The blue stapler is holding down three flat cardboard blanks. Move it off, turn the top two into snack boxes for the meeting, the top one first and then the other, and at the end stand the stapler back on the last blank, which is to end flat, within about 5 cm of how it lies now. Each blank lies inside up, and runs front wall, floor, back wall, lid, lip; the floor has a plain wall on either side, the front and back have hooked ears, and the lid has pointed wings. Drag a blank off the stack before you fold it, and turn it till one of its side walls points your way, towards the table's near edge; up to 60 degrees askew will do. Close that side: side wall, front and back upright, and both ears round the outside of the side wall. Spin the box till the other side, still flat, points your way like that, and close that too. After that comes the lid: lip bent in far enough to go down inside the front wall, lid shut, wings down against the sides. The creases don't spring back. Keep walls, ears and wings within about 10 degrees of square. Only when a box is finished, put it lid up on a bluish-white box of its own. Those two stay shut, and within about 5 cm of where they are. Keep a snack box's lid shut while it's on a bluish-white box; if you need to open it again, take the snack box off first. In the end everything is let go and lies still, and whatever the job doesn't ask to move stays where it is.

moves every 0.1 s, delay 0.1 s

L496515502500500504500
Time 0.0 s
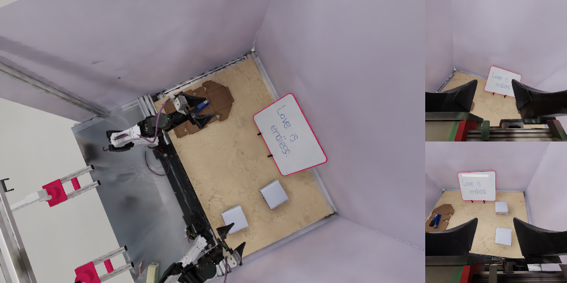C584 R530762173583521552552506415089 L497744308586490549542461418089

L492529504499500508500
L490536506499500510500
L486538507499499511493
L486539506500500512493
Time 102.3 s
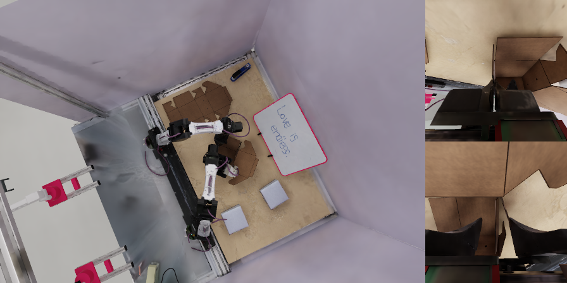C584 R517866243555581482464504407062 L509862275493597476593498464002

R497507492497501503500
R497507492497501503500
R497507492497501503500
R497507492497501503481
R498506493497501502481
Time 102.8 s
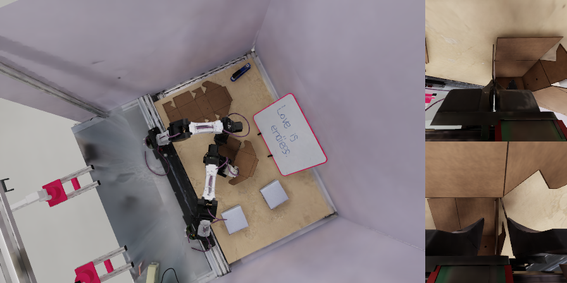C584 R517867243554582481464503407054 L508862275493597476593498464002

R498504494497500502486
R499502497
R499501497
R500500498
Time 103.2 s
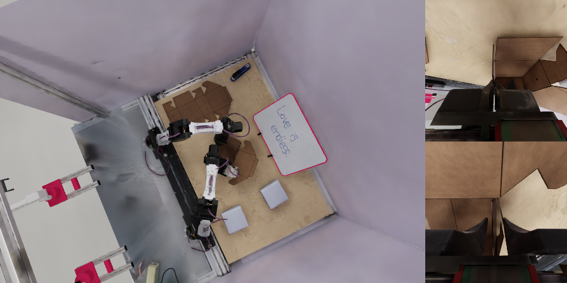C584 R517868242553582480463501407038 L508862275493597476593498464002

hold
R500500500500500499480
R500500500500500499480
R500500501501500499486
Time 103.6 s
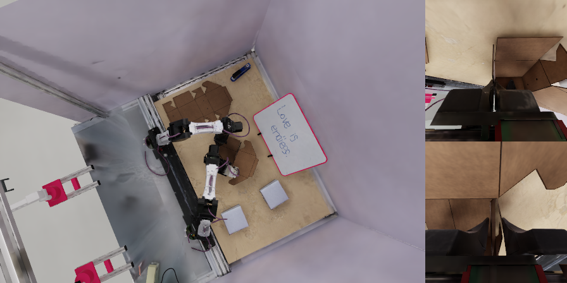C584 R517868241552582479463499407026 L508862275493597476593498464002

hold
hold
R501499502
R501498503501500499481
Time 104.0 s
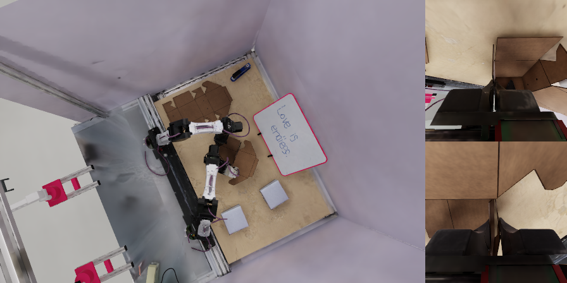C584 R517868240552582478463499407019 L508862275493597476593498464002

R501498503501500499481
R501498503501500499489
hold
hold
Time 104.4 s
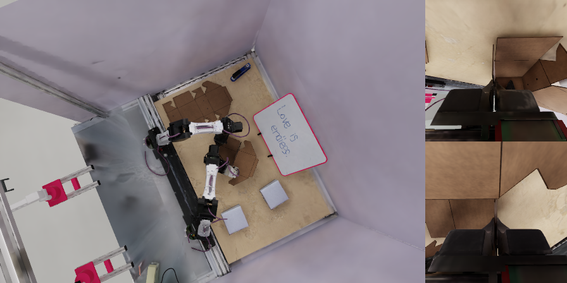C584 R517868241553582479463500407003 L508862275493597476593498463002

hold
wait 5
L501500500500500500517
L501500500500500500517
L501500500500500500515
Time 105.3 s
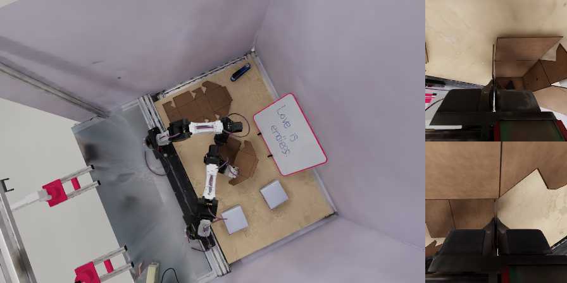C584 R517868241553582478463499407003 L508862275493597475593498463010

hold
hold
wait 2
L502491503
L504482505
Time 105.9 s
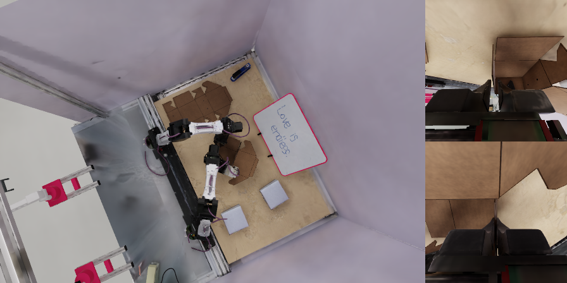C584 R517868241553582479463500407003 L508862275493597475593498463018

L504470511
L502465517
L490470526504503500500
L481476534507506500500
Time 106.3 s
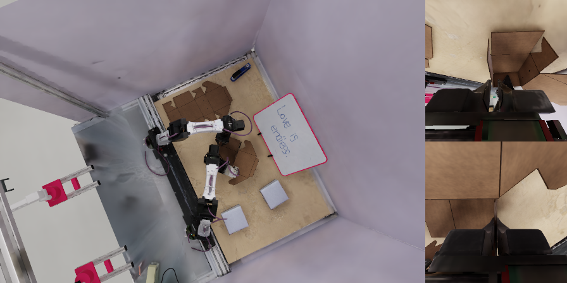C584 R517868241553582479463500407003 L512852277496597476593495463018

L470484537512511498491
L467483540516516495491
R500499499 L466486538518519493491
R501498499500498500497 L471489537519521492500
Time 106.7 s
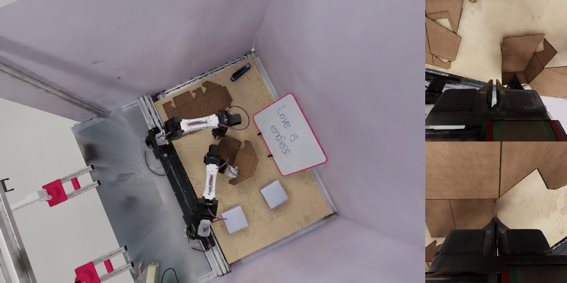C584 R517868241553582479463500407003 L504846286497599486589496454008

R505496499500492500497 L477496532518522492492
R509493500499486500497 L482501528517522492495
R514490502500480500497 L487504521515523493500
R517488503500475501497 L490504516513524493500
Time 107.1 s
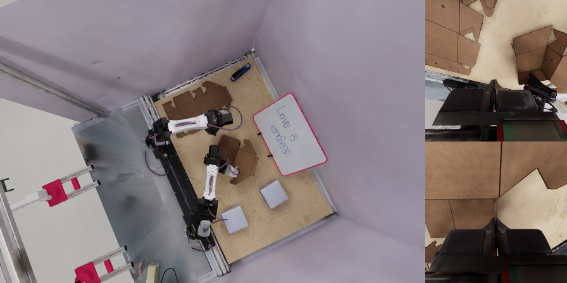C584 R518868241554582480467499406003 L496843292502600499579498439000

R518487505500471501497 L494504511510525493500
R519486508501469500497 L494504507509526494500
R518487513502469500497 L494504504507528495500
R517487516503468500497 L495504501506529495500
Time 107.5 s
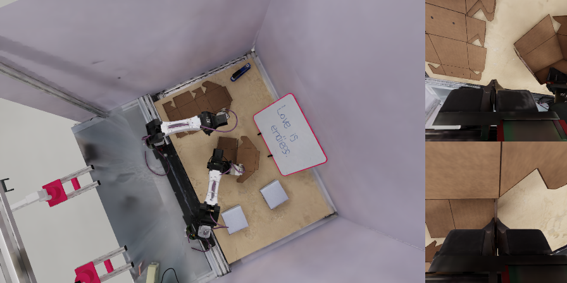C584 R524867239557582492492496400003 L490843295508599507561501421000

R516487519504469501497 L495504500505530496500
R515487520504468502497 L495504499504530496500
R514487522505468502497 L495504497503530497500
R513487524505468502497 L495505495502531497500
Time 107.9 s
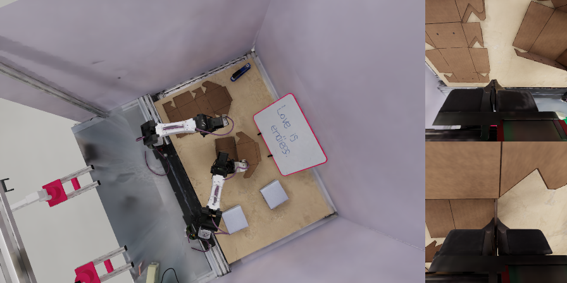C584 R529867241558582504515494401003 L487843294512599508541502409000

R511487526506468503497 L496505494502531497500
R509487527506467503497 L497505493501531497500
R508487527506467503497 L498505492501531497500
R507486527506466502497 L499505491500531496500
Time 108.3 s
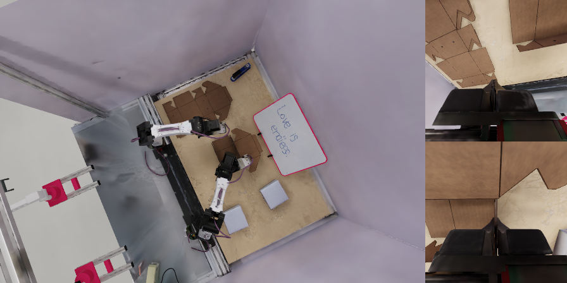C584 R535866244553583519542493410003 L483843293515599506511505401000

R506486528507466502497 L499505491501531496500
R505487529507465502497 L500505491501530495500
R505487531507465502497 L502504492501528494500
R505487533508465502497 L503505492501526494500
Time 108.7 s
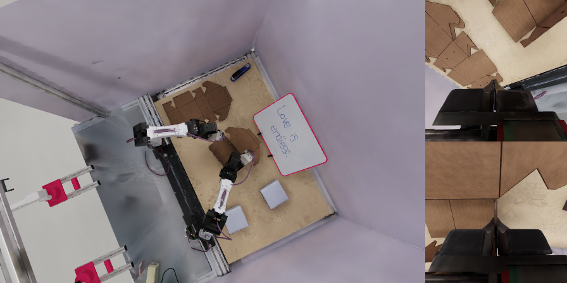C584 R538866247544585531565494424003 L481842291518598503484506401000

R505487536508465502497 L505505493501525493500
R505488539509465502497 L506506493502524493500
R504488537509469501497 L507506493502525491500
R502488534509472501497 L508506493502525489500
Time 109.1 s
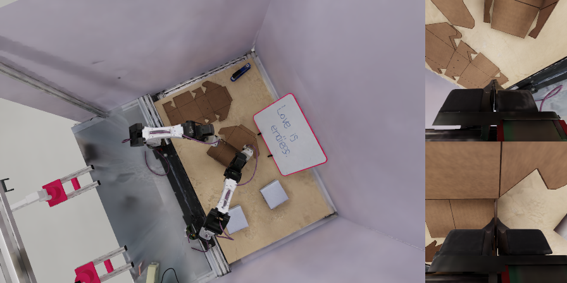C584 R541866251533586539582495443003 L480843290522598501465509407000

R500487528509480501497 L508506493502526487500
R499487524509486501497 L510506492502526486500
R498488519509491501497 L512506492502527485500
R498489517508494502497 L513507492502527484500
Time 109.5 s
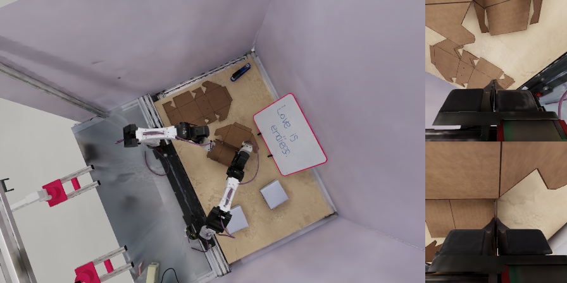C584 R542866255525586545591495459003 L478843289531595498445517418000

R499489517508495502497 L514508492502528483500
R499488517508496502497 L515507491502528482500
R500489516508496501497 L516506492503527481500
R500492512507498501497 L517506494503526481500
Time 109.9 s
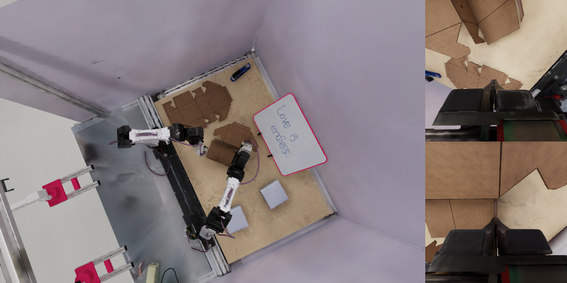C584 R541865256522585548592498462003 L478845287542590491429527435000

R500495509505499500497 L517507494504526481500
R501496505 L518507494504526481500
R501498502 L518507493505525481500
L518507493506525481500
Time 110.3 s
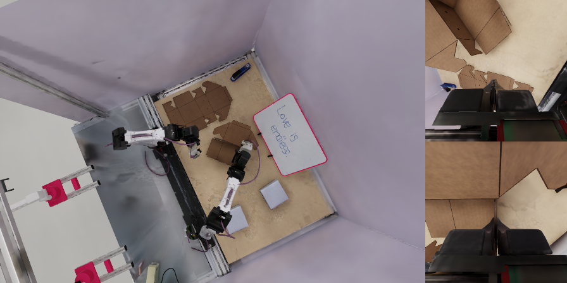C584 R541863259521582553593500464003 L479848286551584484421540454000

L519511493508524481500
L520515493509524481500
R500500498 L522523493511523480500
R500500498 L524526494512523479500
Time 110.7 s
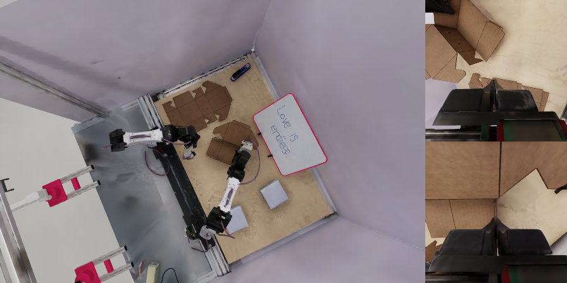C584 R541863260521582553593500464003 L481853284558579479419553475000

R500500498 L523516496509517482500
R500500498 L524511496508515482500
R500501498 L525508497507513482500
L521513497507512484500
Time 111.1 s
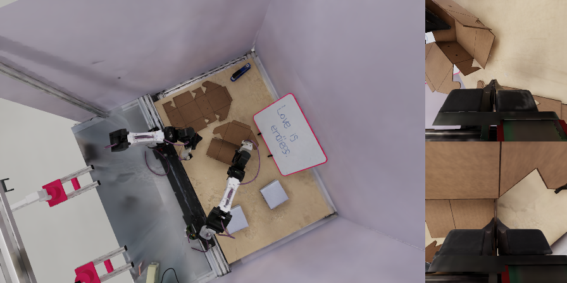C584 R541863260521582553593500464003 L484861283563574477423564494000

L517513497506510487500
R499501498 L517506498505509487500
L517502498504508487500
L514503497503507488500
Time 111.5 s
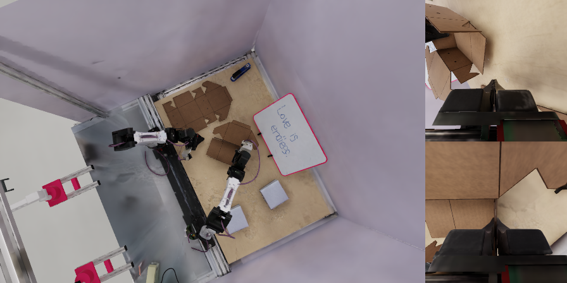C584 R541863260521582553593500464003 L486866283565572476427568504000

L512505497502506490500
L510505497502506491500
L510504498502506491500
R500498500 L509503498502506491500
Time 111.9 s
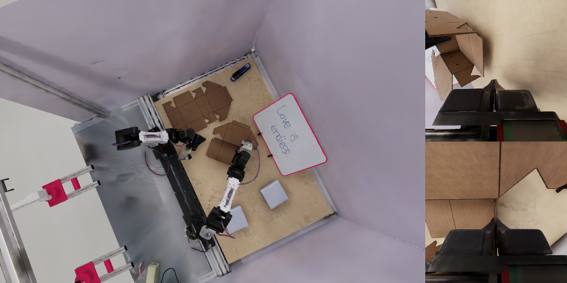C584 R541864259520582553593500464003 L488869282568569475432572511000

R500498500 L507501498501504493500
R500498500 L506498498500503494500
R500498500 L506496498499502495500
R500498501 L504498498498502496500
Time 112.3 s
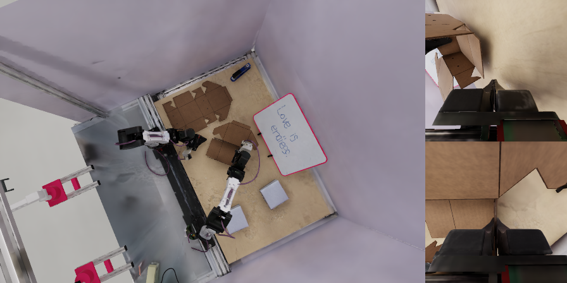C584 R541864259520582553593500464003 L489870282570567475434574515000

R500498500 L503499498498502496500
R500498500 L502500498498501497500
hold
L502499499
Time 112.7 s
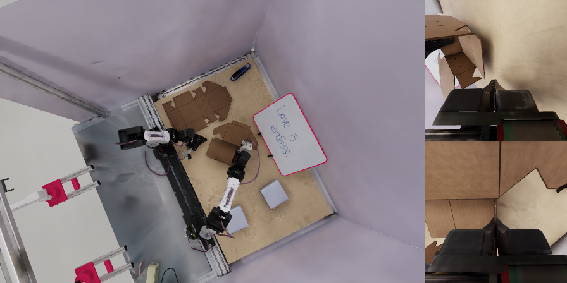C584 R541864259520582553593500464003 L490870282571565473436576515000

L501498500
hold
hold
hold
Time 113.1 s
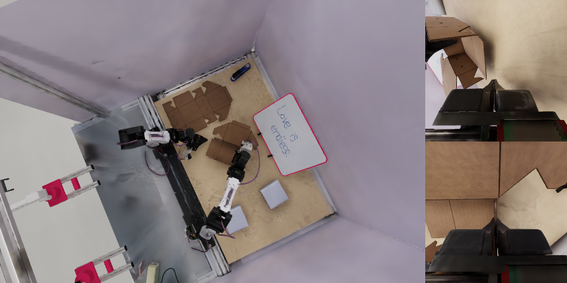C584 R541864259520582553593500464003 L490869281572563472438577515000

hold
hold
hold
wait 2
L499502500
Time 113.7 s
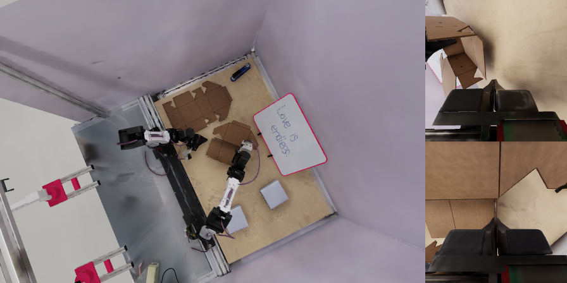C584 R541863259521582553593500464003 L490869281572563472438577515000

L499502500
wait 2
L506506499
L512510497500500499500
L522509494499501497500
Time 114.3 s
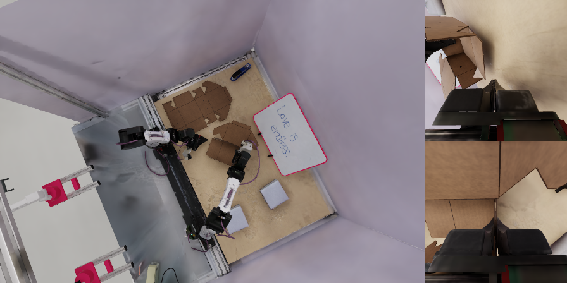C584 R541863259521582553593500464003 L490870281572564472437576514000

L532500491500502493500
R500506500 L535487491499503490500
R500512500 L532484491498504491500
R500517500 L528474493498505491500
